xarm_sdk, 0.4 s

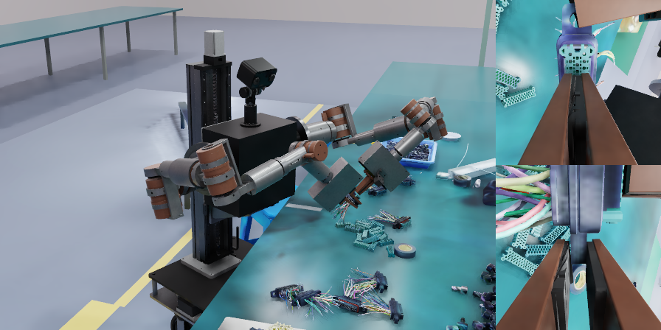R 514 4 140, 24 69 -68, 40 57 72, 8. L 491 61 157, -42 -58 -70, -39 -58 71, 0. Base. Camera 1446 -1395 861, -66 67 -34, 71 70 0
right.set_servo_cartesian([513.8, 4.0, 140.0, 133.4, -8.1, 153.7])
right.set_gripper_position(98)
left.set_servo_cartesian([490.9, 60.6, 157.4, 134.5, 1.0, -34.6])
left.set_gripper_position(0)
base.move(0.0, 0.0, 0.0)

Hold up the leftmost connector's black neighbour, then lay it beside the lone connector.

right.set_servo_cartesian([515.3, 8.2, 147.7, 132.4, -8.5, 153.3])
right.set_gripper_position(0)
left.set_servo_cartesian([495.3, 108.7, 185.8, 143.9, 2.2, -33.2])
left.set_gripper_position(264)
base.move(0.0, 0.0, -0.1)
